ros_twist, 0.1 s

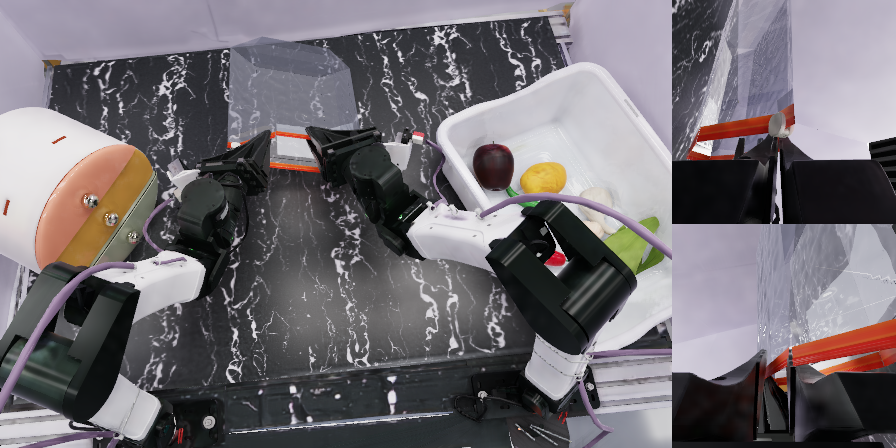R 439 12 131, 91 31 -27, -28 -1 -96, 18. L 431 108 150, 96 -23 -14, 20 28 94, 1. Camera 17 10 825, 35 -2 -94, -9 -100 -1

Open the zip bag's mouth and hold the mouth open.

right_twist: {linear: {x: 0.032, y: -0.048, z: 0.145}, angular: {x: 0.00, y: 0.00, z: 0.00}}
right_gripper: {position: 0.018}
left_twist: {linear: {x: 0.034, y: -0.053, z: 0.182}, angular: {x: 0.00, y: 0.00, z: 0.00}}
left_gripper: {position: 0.000}
